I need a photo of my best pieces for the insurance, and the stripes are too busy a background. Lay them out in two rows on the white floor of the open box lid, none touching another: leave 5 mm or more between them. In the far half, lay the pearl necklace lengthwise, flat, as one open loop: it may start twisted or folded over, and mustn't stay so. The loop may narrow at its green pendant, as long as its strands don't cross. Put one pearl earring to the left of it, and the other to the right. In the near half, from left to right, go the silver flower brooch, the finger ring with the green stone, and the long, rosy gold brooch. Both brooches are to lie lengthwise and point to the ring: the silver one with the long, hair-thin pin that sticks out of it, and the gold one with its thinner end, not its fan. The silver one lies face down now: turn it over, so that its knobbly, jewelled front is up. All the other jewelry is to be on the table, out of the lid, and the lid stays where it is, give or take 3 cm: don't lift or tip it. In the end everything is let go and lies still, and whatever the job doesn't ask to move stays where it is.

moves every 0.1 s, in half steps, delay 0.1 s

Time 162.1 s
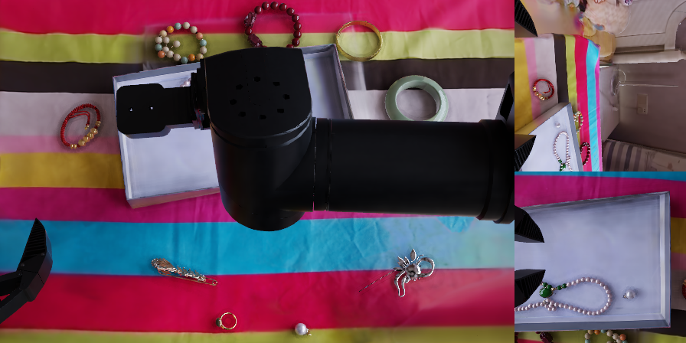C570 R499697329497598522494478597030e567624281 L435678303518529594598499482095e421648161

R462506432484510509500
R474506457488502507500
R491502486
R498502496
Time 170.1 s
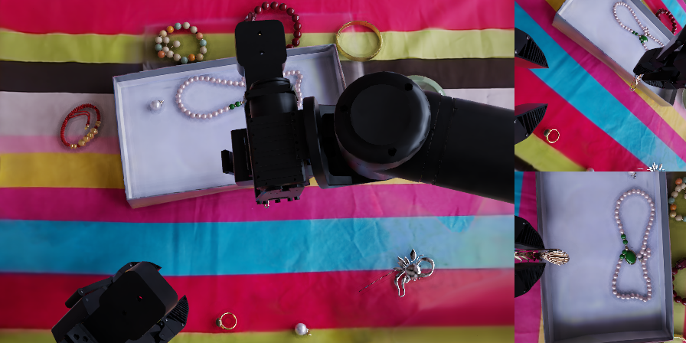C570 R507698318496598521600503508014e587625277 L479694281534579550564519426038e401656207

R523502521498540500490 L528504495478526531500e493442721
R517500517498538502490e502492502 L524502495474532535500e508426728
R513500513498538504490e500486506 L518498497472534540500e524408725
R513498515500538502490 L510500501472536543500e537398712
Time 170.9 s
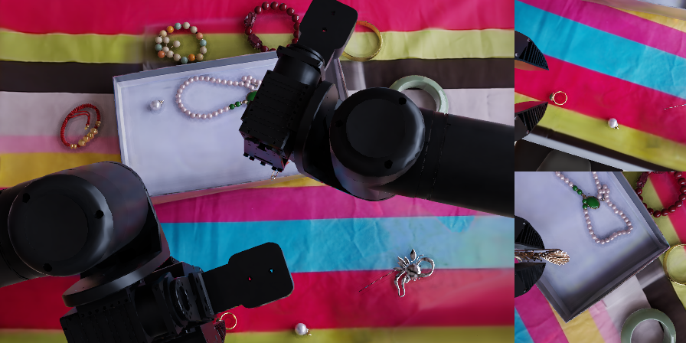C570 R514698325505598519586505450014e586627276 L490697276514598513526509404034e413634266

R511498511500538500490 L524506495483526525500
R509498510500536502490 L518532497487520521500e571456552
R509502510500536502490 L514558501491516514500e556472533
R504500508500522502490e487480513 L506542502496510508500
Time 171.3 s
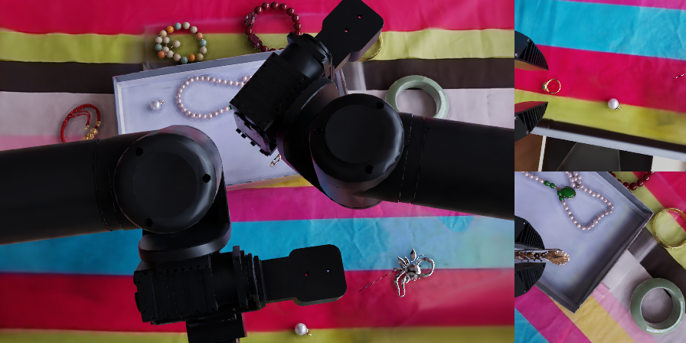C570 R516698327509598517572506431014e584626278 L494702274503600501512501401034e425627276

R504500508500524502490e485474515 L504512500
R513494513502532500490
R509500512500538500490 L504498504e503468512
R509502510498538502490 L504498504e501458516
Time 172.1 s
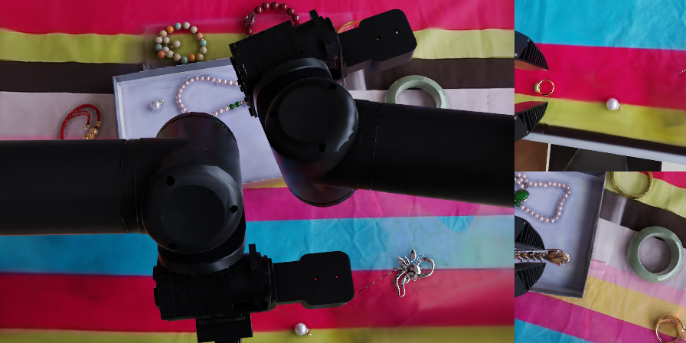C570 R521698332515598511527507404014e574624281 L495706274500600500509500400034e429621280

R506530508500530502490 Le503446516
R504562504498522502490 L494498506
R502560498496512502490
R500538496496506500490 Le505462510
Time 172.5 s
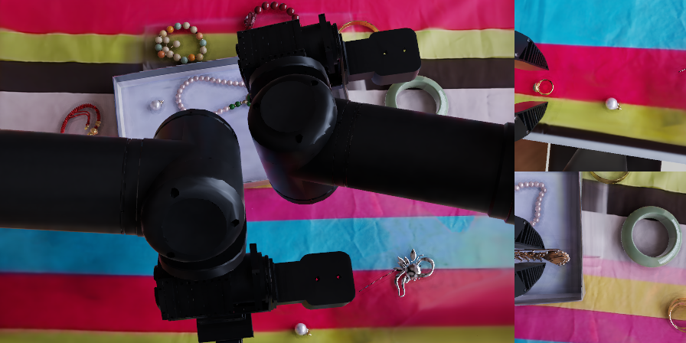C570 R522706333515598509512507401014e569627280 L495705274500600501508501400034e429615281

R498522498 Le507454512
R498516496 L498500504
R500510498500500502516
R498504498500500502516
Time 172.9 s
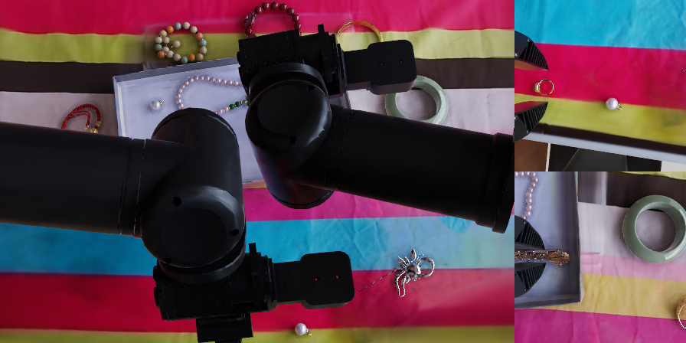C570 R522709333516598509511507401015e568629279 L494706274500600501508501400034e429612282

R498502498500500500514
R498502498498500500506
R498502498
hold
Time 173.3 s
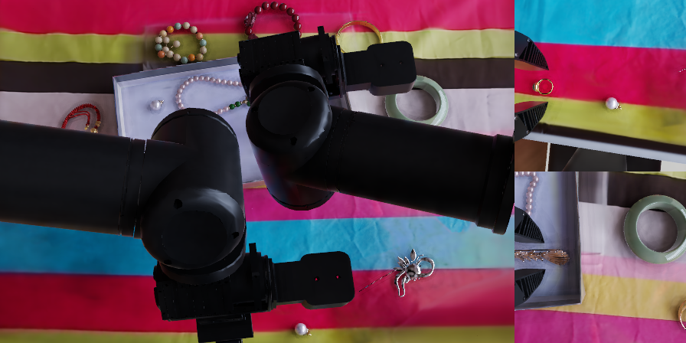C570 R522709333516598509511507401029e568630279 L495706274500600500509500400034e430611282

hold
hold
R498484498
R498468498
R500458504 Le506474506
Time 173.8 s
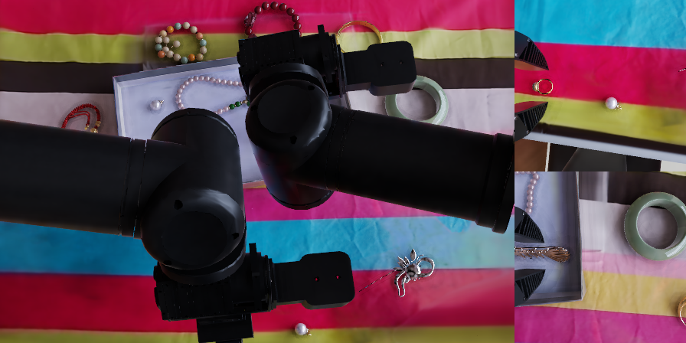C570 R521706333515599507511506401029e568629279 L495706274500600500509500400034e430610283

R502464504 Le506470506
R502472504 L496498504
R502478502
R502482502
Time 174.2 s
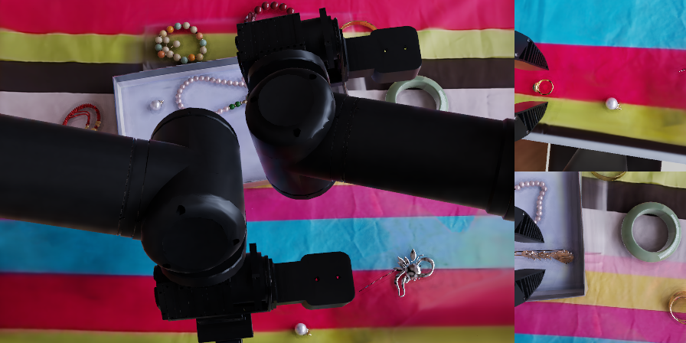C570 R521701333515599508511506401029e569625281 L495706274500600501508501400034e431607283

R502484502
R502486502 Le504478504
R502486502 Le506478504
R502486502e504480506
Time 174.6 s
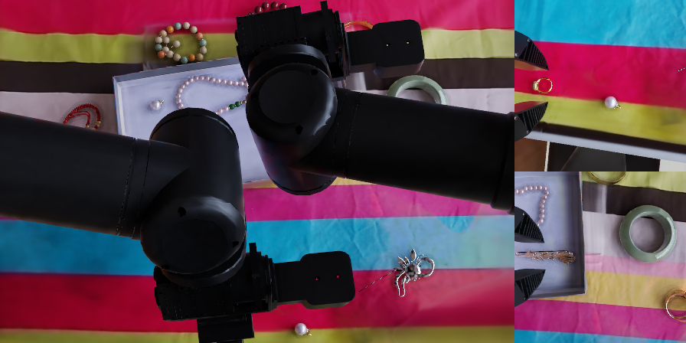C570 R521698333515599508511506401029e570623281 L495706274500600500509500400034e431606283

R502488502e504482506
R504492506
R502498502
hold
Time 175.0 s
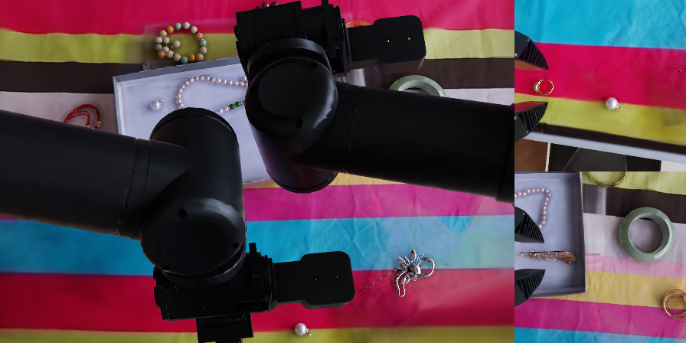C570 R521697333515599508511506401029e570622282 L495706274500600500509500400034e431605284

hold
hold
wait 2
L498506498
L496512498
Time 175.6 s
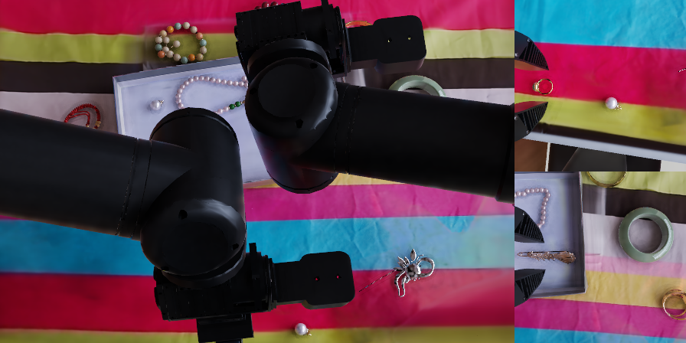C570 R521697333515599508511506401029e570622282 L495706275500600501508501400034e431605284

L494514494
L494516494
L494512496
L496512496
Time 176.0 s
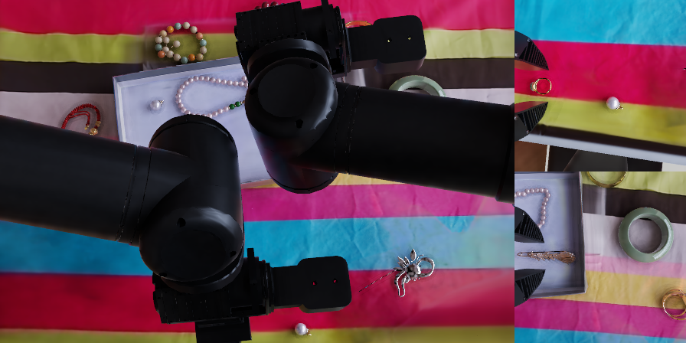C570 R521697333515599508511506401029e570622282 L494708274500600501508501400034e431607283

L498514498
L498512498
L498510498
L498510500
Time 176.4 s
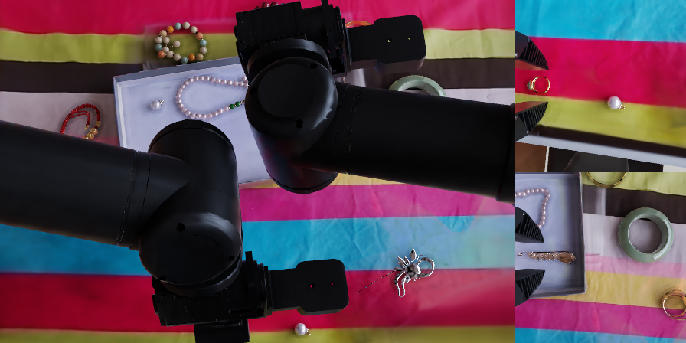C570 R521697333515599508511506401029e570622282 L494710274500600501508501400034e431608283

L498510498
L500510498
L500512500
L500512500
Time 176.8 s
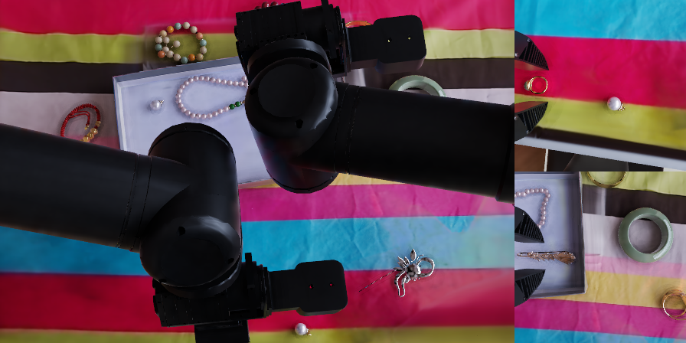C570 R521697333515598508511506401029e570622282 L494712274500600501508501400034e431609283

L500512498
L500500500
hold
L500498500
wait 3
L498496500500500500491
L498496500500500500490
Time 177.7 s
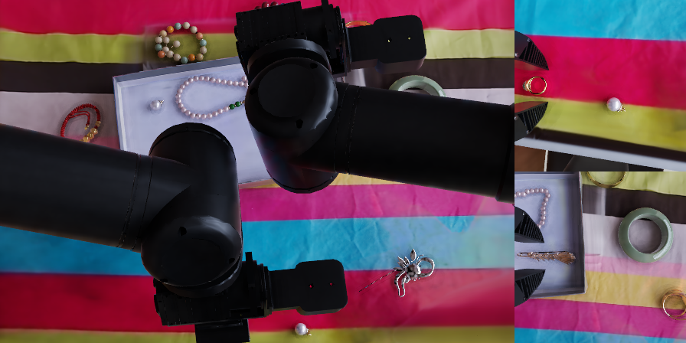C570 R521697333515598508511506401029e570622282 L494712274500600500508500400034e431609283

L498496500500500500480
L498498500500498500484
L498498500500498500490
L498500502500500500493
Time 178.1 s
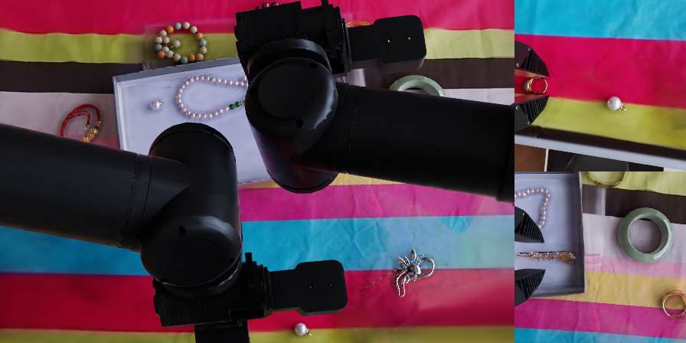C570 R521697333515598508511506401029e570622282 L494712274500600500509500400020e431609283

L500500502500500500493
L500500500500500500493
L500486500
L500472500
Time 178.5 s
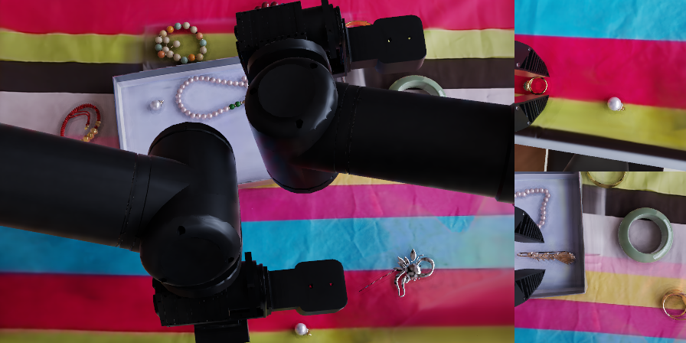C570 R521697333515598508511506401029e570622282 L493711273500600500509500400020e431607283

L500448504
L500432502
L500454506
L500484506
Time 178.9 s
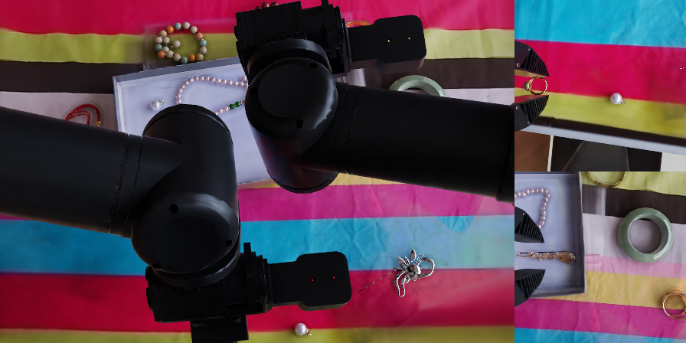C570 R521697333515598508511506401029e570622282 L494700274500600500509500400020e430602283

hold
hold
hold
R519502477498492502511
R536504452496486504511
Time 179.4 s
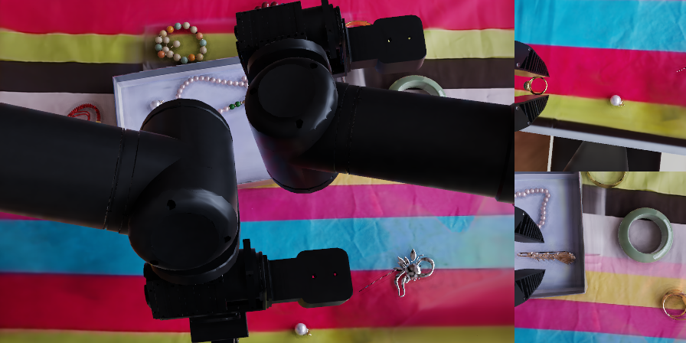C570 R522696332515599508512506401030e572622282 L494700274500600500509500400020e430601283

R545506440496484506508
R522506457496488504500
R524506457496488504509
R531506446494484504509
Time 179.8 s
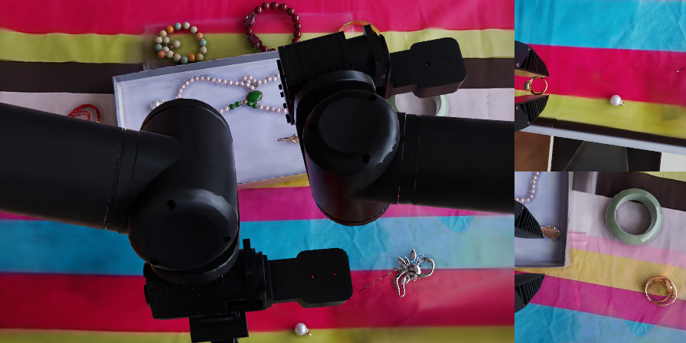C570 R529697323511599508522505403040e586622278 L494700274500600500509500400020e430601283

R545508438494484504507 Le504488502
R522506459496488504500 Le504486502
R524506457496488504505
R531506446494484504500
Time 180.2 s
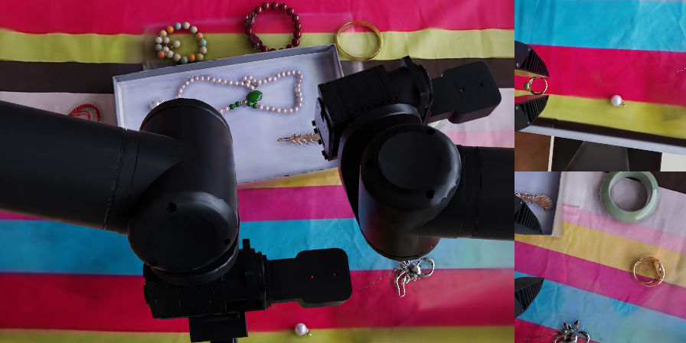C570 R536698313507600506531503405047e598622273 L493700274500600500508500400020e430600284

R543508438494484504500
R524506459496490504500
R524506457496490504500
R531504446494484504500
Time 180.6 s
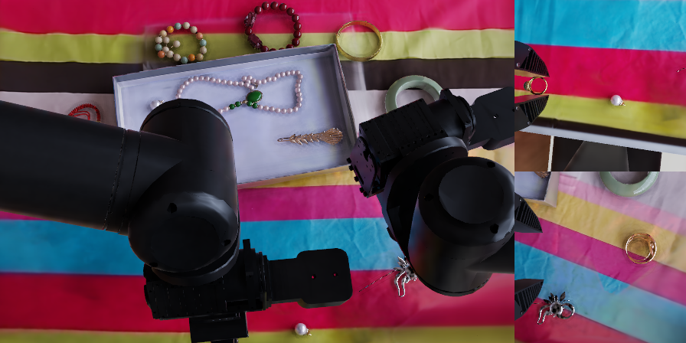C570 R543698304504600504539502408050e608621266 L493700274500600500509500400020e430600284

R543506436494482504500
R526506459496490504500
R518524467496494502500 L503492528
R518542465496490502500 L509484558500502498490
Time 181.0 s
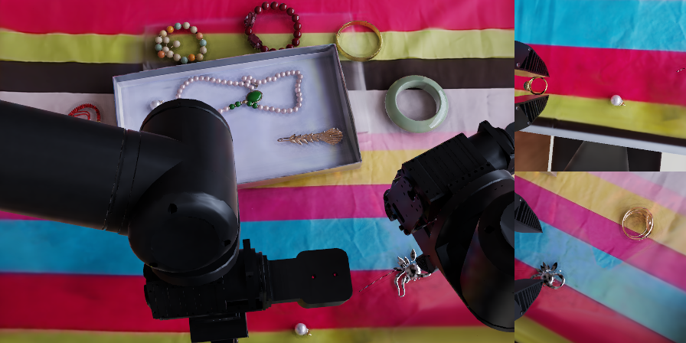C570 R549700296501600502546501411050e617620259 L493700275500600499508499400020e430599284

R526550459494490502500 L512478573502500496490
R515530473496496502500 L512486571502500494490
R503510490 L510494576502502494490e500482500
R498502496 L510498574502502494490e504480502
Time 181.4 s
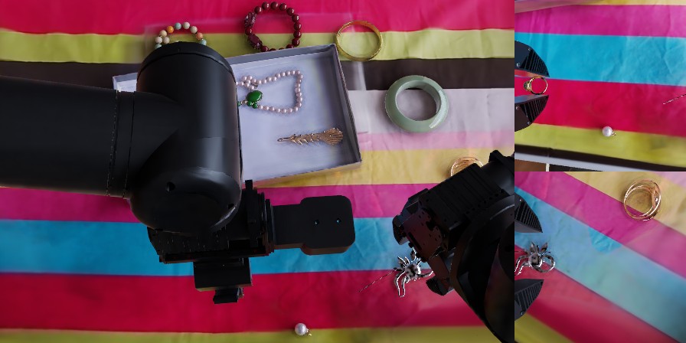C570 R552706292500600501550500413050e620621255 L496698289504600500506499400020e430597284

L508498576
L508498574500502496490
L510498576500502494490
L506498576502500496490
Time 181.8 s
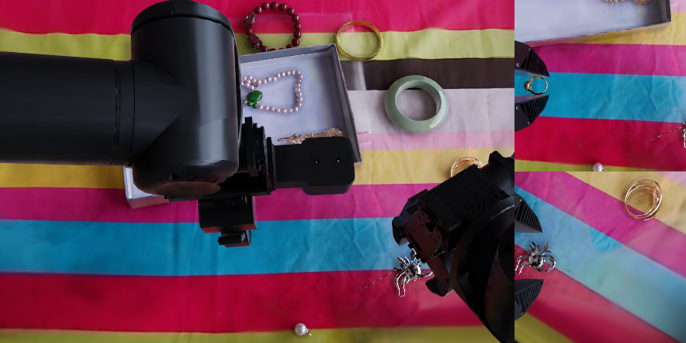C570 R552706291500600500550500413050e620621255 L499697304508600500503499400020e432594284

L508500574502502496490
L508500574502502496490
L506502576502502496490e512514503
L508502576500502496490e514520503
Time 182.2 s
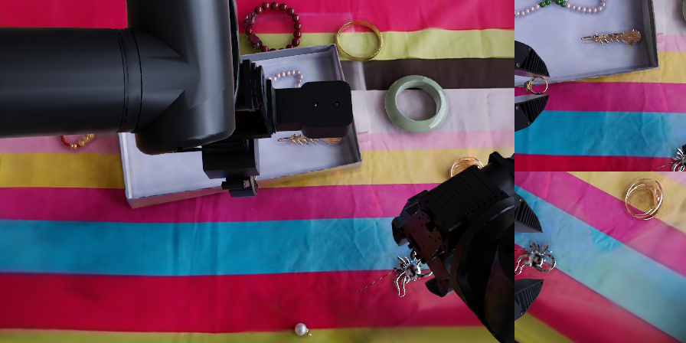C570 R552706291500600500550500413050e620621255 L500697319510599501501501400020e435594285

L512504569500500494490
L509532554
L500560536500500498490
L499556512
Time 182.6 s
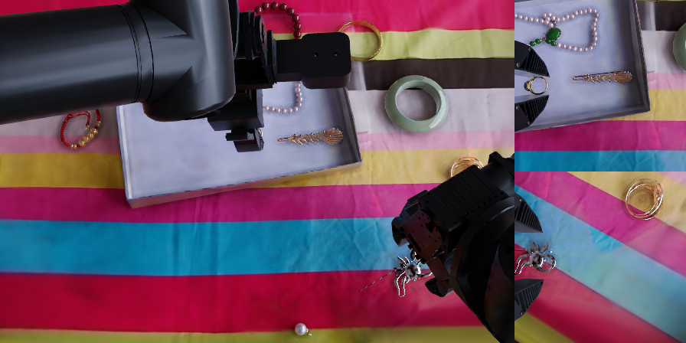C570 R552706291500600500550500413050e620621255 L502700330514599501500501400020e439598285

L496538506
L500528502e498534498
L498526498e496532496
L500518496
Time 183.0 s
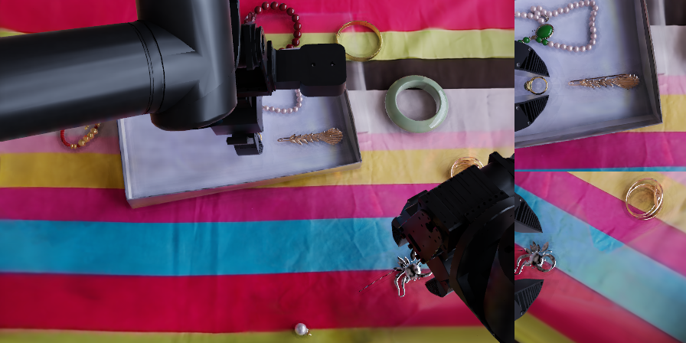C570 R552706291500600500550500413050e620621255 L502708331513599501499501400020e441604285

L498508500500498498516
L498502502500498498516
L498502500500498500514
L500500500500498500506
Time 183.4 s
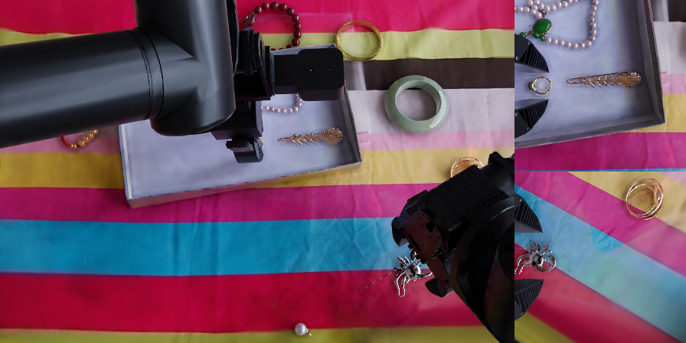C570 R552706291500600500550500413050e620621255 L502710331514599501500501400033e440606285

hold
hold
hold
hold
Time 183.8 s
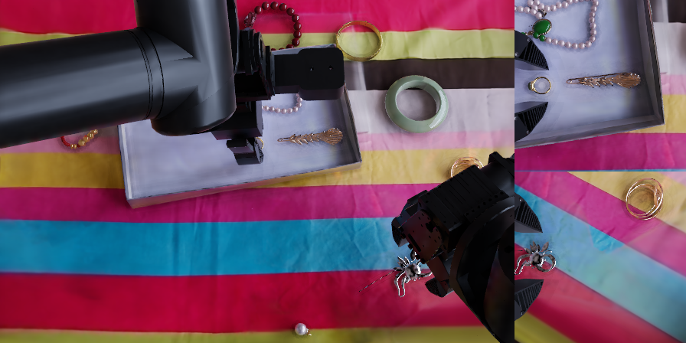C570 R552706291500600500550500413050e620621255 L502710331514599501500501400035e440605285

L498484500
L498468500
L500460504
L500464504
L500470502
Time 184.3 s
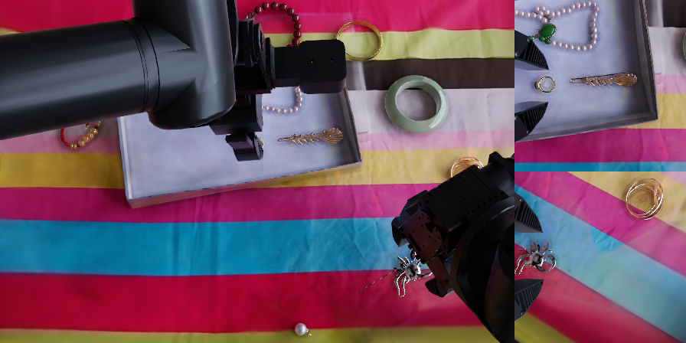C570 R552706291500600500550500413050e620621255 L502705331514599501500501400035e439603285

L498476502e490498499
L498480502e490504499
L500486500
L500486500
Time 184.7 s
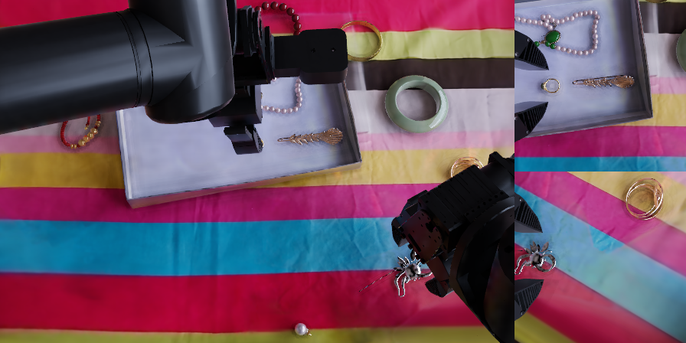C570 R552706291500600500550500413050e620621255 L502700331514599501500501400035e438602285

L498486502
L498484502
L500488500
L500492502
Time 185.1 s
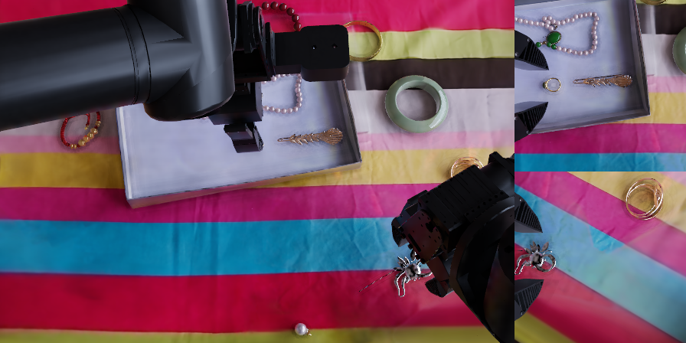C570 R552706291500600500550500413050e620621255 L502698331514599501500501400035e437601285

L498496502
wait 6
R500506498
R500510498500504500500
R502514498500506500500
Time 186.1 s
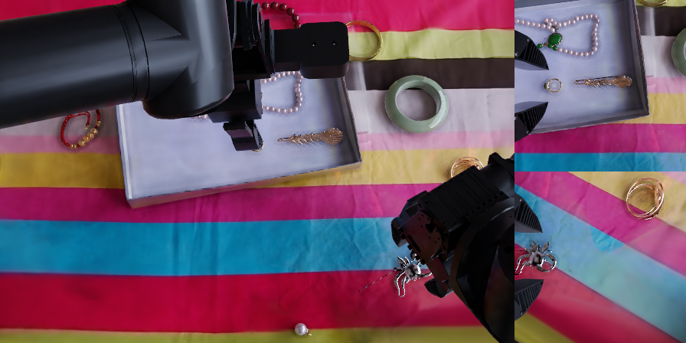C570 R552707291500600500549500413050e620621255 L502697331514599501500501400035e437601285

R502514498500508500500
R502512498500506498500
R500512500
R500514500
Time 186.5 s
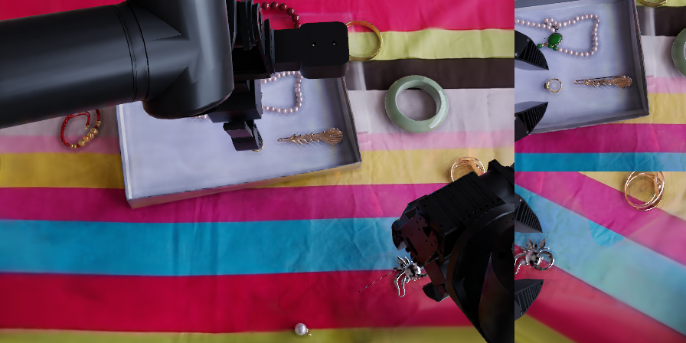C570 R552709290500600500546500411050e619623254 L502697331514599501500501400035e437601285

R502512502e500514492
R500512502e500516492
R500512502
R500508504
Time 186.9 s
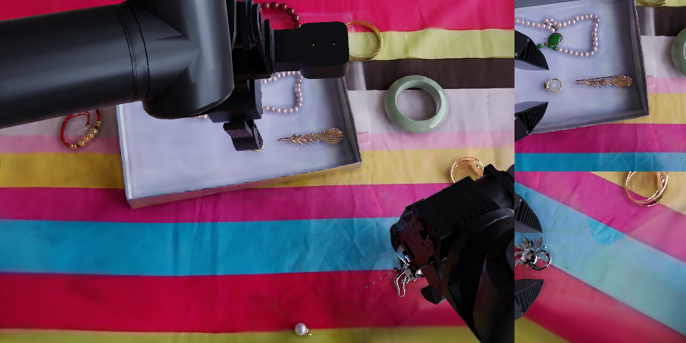C570 R552712290501600500546499411050e619625254 L502697331514599501500501400035e437601285

R500506506
R500508504
R500508504
R502508504
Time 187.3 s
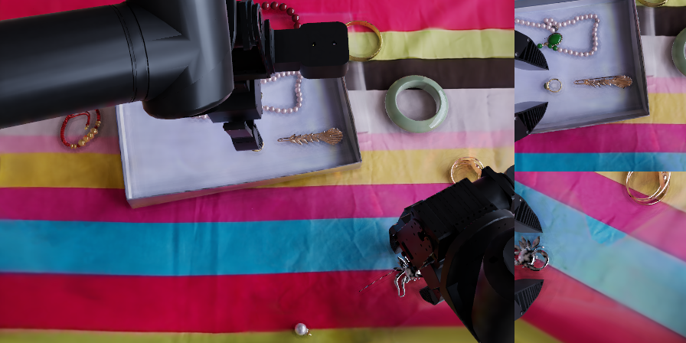C570 R552713290500600500546500411050e618626254 L502697331514599501500501400035e437601285

R502508504
R500500500
hold
hold
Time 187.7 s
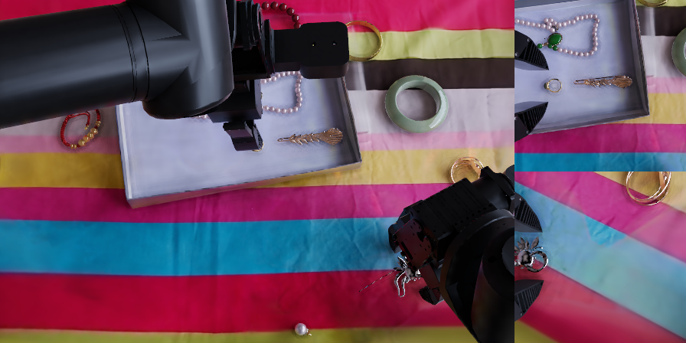C570 R552713290500600500546500411052e618626254 L502697331514599501500501400035e437601285

hold
hold
hold
hold
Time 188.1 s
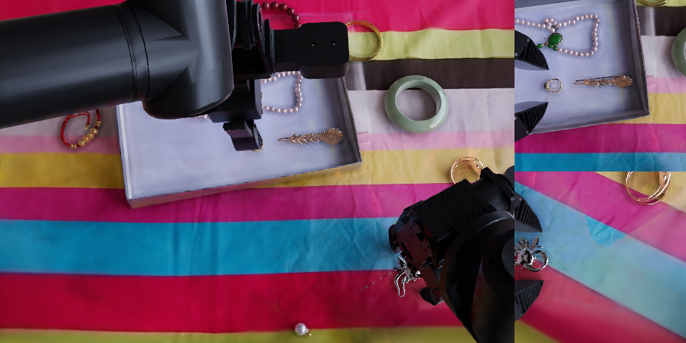C570 R552713290501600500546500411052e618626254 L502697331514599501500501400035e437601285

R500498502500500502491
R498496502500500502491
R500498502500500502479
R500500500498500500483
R500500500498500500488
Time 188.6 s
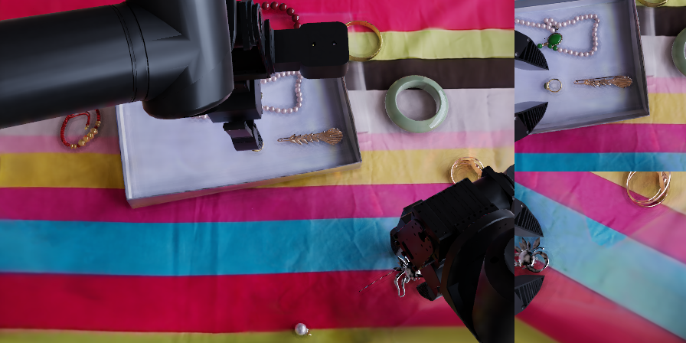C570 R552712290500600500546500411038e619626254 L502697331514599501500501400035e437601285

R500500502500502500492
R500500500500502500492
R500500500500500500492
R500486500
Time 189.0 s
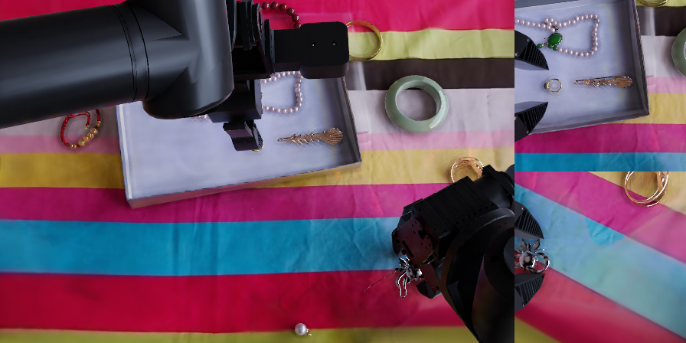C570 R552712291500600500545500411038e619625254 L502697331514599501500501400035e437601285

R500472500
R500448502
R500430504
R498452506
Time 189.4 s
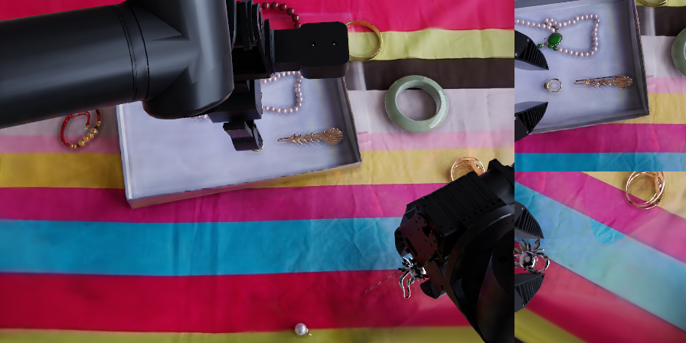C570 R552704290501600499546499411038e620623254 L502697331514599501500501400035e437601285

R498480506
hold
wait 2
R492468504503498510490
R484440509507494520490
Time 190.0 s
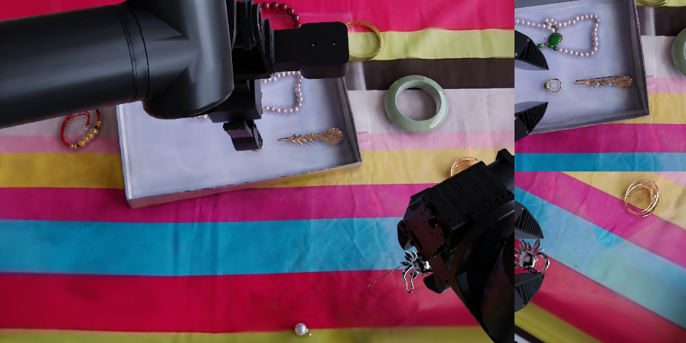C570 R551700290498600500547501412037e621620253 L502697331514599501500501400035e436601285

R489454511507496514490
R483474511509494520490 L503488482497500484508
R470482510512488531490 L504476466496498468508
R473482511514488535490e535498436 L500470460496496462514
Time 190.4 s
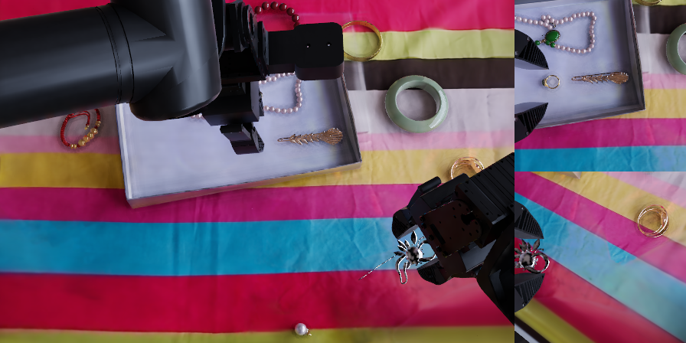C570 R547692292481598506551516415037e627617246 L502695329524597500501500400040e429601283

R473482511512488533490e527502441 L506472454496498462510
R472484509512488533490 L508472454498498462515
R475484513512490535490 L506472454498498460511e413536448
R477486511512490535490 L506470454496498460515e419540444
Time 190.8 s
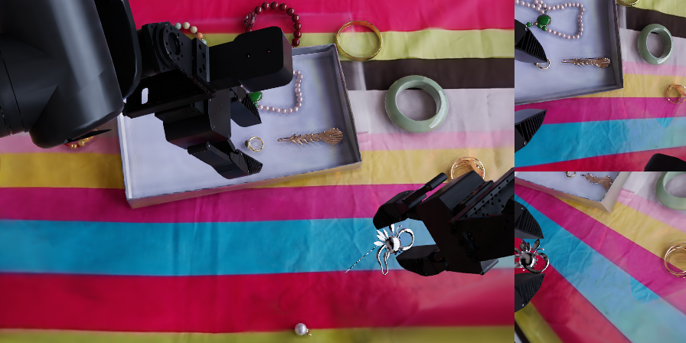C570 R539688294455589512552537423037e632616236 L503689320550587499502498400056e410605274

R477486513512488533490 L504472454496498462510
R475486511512488533490 L504472456496498462513
R477484515512490533490e501514484 L502476460496498462509
R479486513512490533490e497522490 L502480466496498462509
